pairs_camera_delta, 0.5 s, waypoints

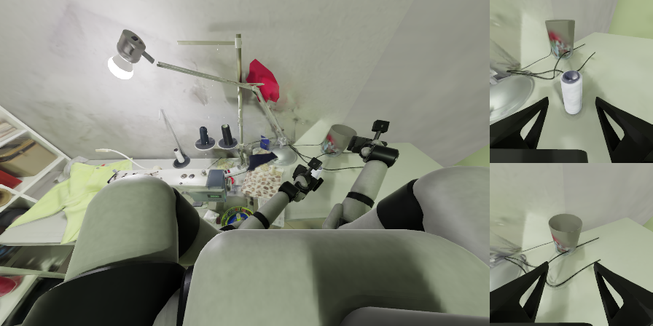R 543 -91 645, 35 -31 88, 92 28 -27, 75. L 335 55 682, 72 -20 66, 63 58 -52, 80. Base. Camera 695, 0 -70 -72

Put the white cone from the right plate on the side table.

R: position x=+0 y=+0 z=+0 rotation rx=-0.5 ry=-0.1 rz=+0.0 grip=+1 | L: position x=-33 y=-21 z=-58 rotation rx=+0.1 ry=-0.3 rz=+0.0 grip=+1
